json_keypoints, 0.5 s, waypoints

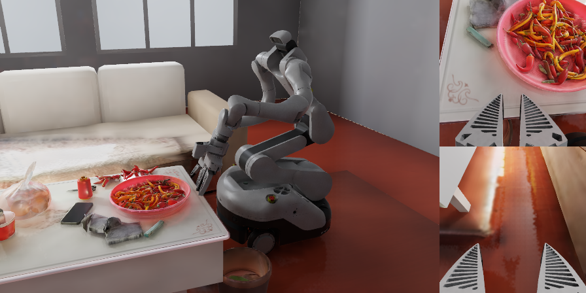R 435 -228 -185, 51 0 -86, 2 -100 2, 119. L 592 414 88, 38 -3 -93, -8 -100 0, 35. Base. Camera 1038 1849 836, -33 -88 -34, -94 35 0
{"right": {"points": [374.0, -227.9, -81.6, 434.1, -158.8, -185.8, 436.9, -297.8, -183.5]}, "left": {"points": [547.3, 417.9, 199.6, 590.2, 386.2, 88.6, 594.7, 441.3, 88.4]}, "base": [0.0, 0.0, 0.000]}

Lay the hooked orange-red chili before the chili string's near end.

{"right": {"points": [373.9, -227.9, -81.7, 434.0, -158.8, -185.9, 436.8, -297.8, -183.6]}, "left": {"points": [547.3, 417.9, 199.4, 590.0, 386.3, 88.4, 594.6, 441.6, 88.2]}, "base": [21.1, -14.0, 0.000]}
